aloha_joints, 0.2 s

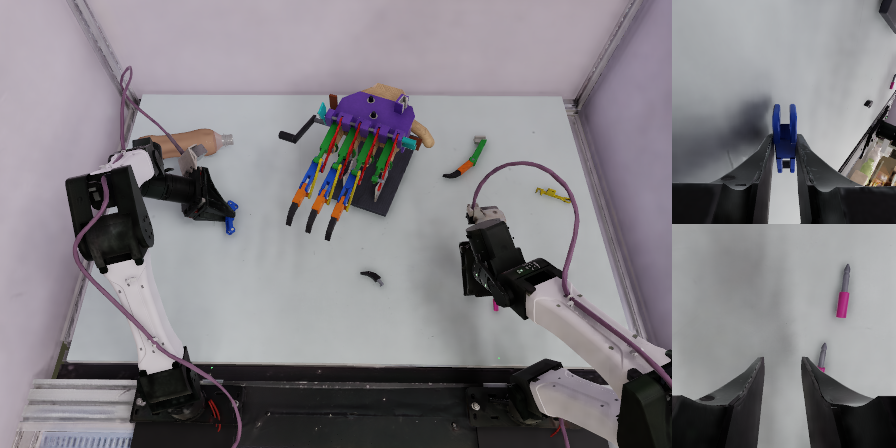R joints 24 62 32 -28 14 14, 232 -240 60, 58 -2 -82, 8 -99 8, 28. L joints 16 130 90 -49 50 9, 405 284 25, 22 -75 -63, 0 -64 77, 15. Camera -174 18 958, 51 2 -86, 2 -100 -1
[0.277, 2.265, 1.570, -0.855, 0.878, 0.150, 0.17, 0.419, 1.089, 0.559, -0.481, 0.250, 0.243, 0.33]

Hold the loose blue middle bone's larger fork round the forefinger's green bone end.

[0.277, 2.265, 1.569, -0.855, 0.878, 0.150, 0.00, 0.130, 1.131, 0.621, -0.536, 0.061, 0.067, 0.34]
